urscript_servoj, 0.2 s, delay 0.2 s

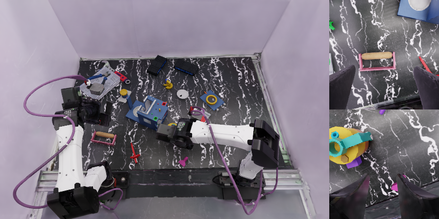R joints 71 95 72 -69 33 99, 155 -47 112, 52 -20 -83, -44 -89 -6, 42. L joints 12 55 59 -57 17 21, 230 316 204, 62 -16 -77, -26 -97 0, 86. Camera -178 29 962, 50 1 -87, -1 -100 -1
servoj([1.2424, 1.6519, 1.2547, -1.1960, 0.5813, 1.7316]) # right
rq_move(132) # right
servoj([0.2161, 0.9629, 1.0316, -1.0016, 0.2897, 0.3744]) # left
rq_move(1) # left

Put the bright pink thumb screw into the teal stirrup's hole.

servoj([1.1095, 1.5614, 1.0800, -1.1025, 0.1749, 1.7788]) # right
rq_move(131) # right
rq_move(0) # left
